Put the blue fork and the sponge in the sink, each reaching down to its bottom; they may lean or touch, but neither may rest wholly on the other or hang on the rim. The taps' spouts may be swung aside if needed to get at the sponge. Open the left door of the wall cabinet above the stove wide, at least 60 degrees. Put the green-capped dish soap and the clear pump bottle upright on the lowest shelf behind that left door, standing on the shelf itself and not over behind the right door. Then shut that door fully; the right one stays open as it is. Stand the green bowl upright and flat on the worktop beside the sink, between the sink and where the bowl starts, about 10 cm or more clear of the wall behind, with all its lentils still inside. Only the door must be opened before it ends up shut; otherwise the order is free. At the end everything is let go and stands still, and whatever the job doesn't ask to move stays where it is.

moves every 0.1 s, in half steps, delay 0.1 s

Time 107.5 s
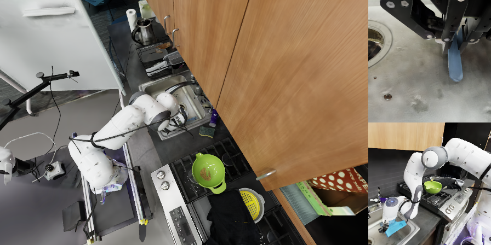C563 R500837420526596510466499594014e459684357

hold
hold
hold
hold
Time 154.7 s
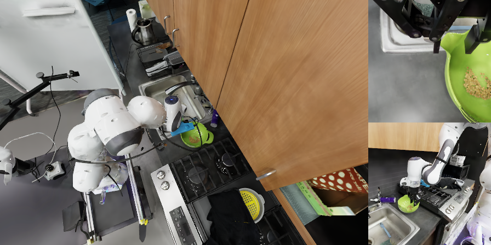C563 R492774372509599495405507469039e442624313

R430380440490498494500
R453418448489498492500
R475448459492500493500
R492472473493500495500
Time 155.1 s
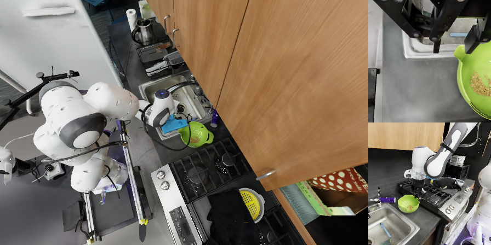C563 R483760368509599493405507469039e419614314

R497488486
R500494496
R501494502
R502494503
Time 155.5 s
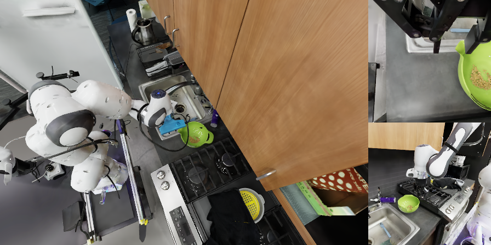C563 R482758364512599491406508468039e411612314

R503492505
R503492505
R503494505
R500496504
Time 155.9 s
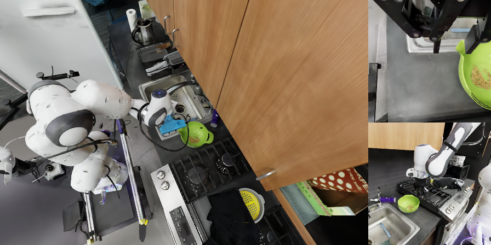C563 R482757364511599490405508469039e411612314

hold
hold
hold
hold
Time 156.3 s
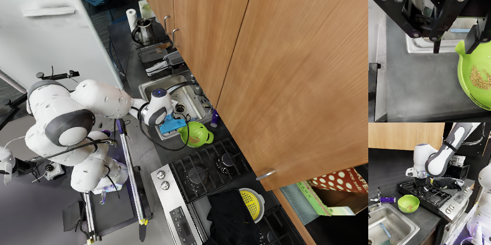C563 R482757364511599490405508469039e411612314

hold
hold
hold
hold
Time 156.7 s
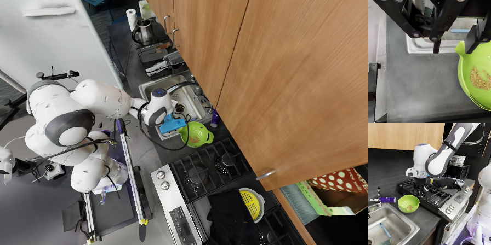C563 R482757364511599490405508468039e411612314

hold
hold
hold
hold
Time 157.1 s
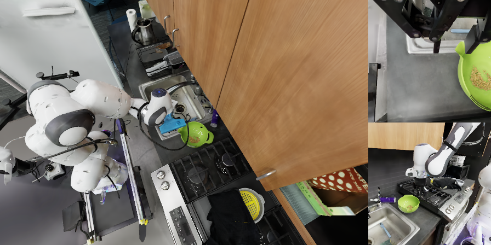C563 R482757364511599490405508468039e411612314

hold
hold
hold
hold
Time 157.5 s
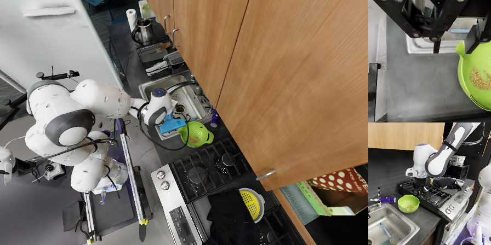C563 R482757364511599490405508468039e411612314

done
